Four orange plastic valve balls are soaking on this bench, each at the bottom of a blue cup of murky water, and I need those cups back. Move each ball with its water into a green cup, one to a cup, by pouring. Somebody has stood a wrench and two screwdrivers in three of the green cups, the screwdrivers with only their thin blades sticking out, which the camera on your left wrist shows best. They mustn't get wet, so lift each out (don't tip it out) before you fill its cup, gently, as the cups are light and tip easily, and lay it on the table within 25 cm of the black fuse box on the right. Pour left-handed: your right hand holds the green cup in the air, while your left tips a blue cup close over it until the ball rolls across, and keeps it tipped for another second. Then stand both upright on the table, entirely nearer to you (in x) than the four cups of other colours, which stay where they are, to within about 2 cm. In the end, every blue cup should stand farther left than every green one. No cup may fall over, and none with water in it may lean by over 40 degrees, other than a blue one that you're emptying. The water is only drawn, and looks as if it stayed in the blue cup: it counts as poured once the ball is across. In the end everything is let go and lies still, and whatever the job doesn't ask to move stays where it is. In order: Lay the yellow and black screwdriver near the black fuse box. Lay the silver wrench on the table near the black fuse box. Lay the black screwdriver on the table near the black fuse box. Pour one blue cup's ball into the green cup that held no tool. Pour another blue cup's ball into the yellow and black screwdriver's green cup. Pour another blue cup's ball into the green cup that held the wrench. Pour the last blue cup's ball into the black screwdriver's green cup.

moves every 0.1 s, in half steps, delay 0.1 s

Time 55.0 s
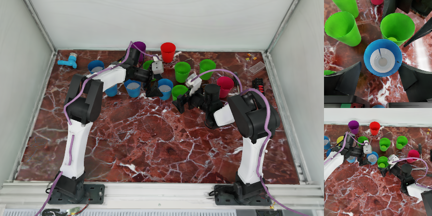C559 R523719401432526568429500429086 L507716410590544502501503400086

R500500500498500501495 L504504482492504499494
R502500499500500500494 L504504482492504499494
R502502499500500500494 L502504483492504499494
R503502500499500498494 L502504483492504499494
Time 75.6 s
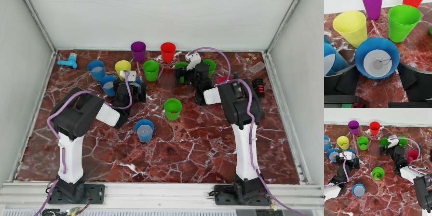C559 R529719437462526589408499461085 L472721413512529595599499488085

R494506495497500500494 L502490509503502500494
R494506495497500500494 L502490509503502500494
R494504495497500500494 L502492506503502500494
R495504497498502501494 L501498502501502502494
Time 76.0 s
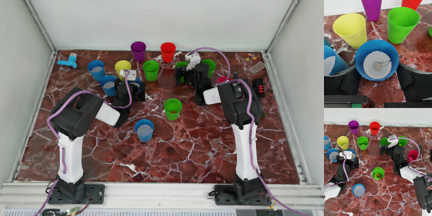C559 R528719436462526589408499461077 L472720414513528595599499487076

R499502498500502500494 L500500500500500500494
R500500500500502500494 L502500499500500500494
R500500500500500500494 L502500499500500500494
R503500500500500500494 L502500499500500500494
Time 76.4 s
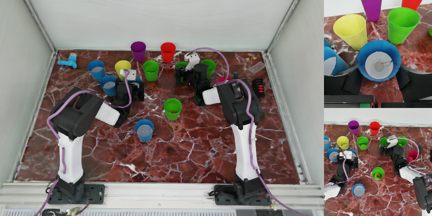C559 R528719436462527589408499461070 L472720414513528595599500486070

R503500500500500500495 L502500499500500500495
R502500499500500500495 L502500499500500500507
R502500499500500500507
hold
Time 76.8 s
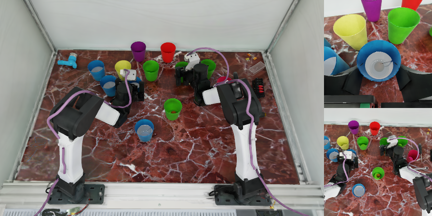C559 R528719436462527589408499461069 L472720414513528595599500486070

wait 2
R497486492498496501500 L503488498499504498500
R495472487496492501500 L509476493497510500500
R482442461494478502500 L522456483496530501500
R471410437491464505500 L536436472496548501500
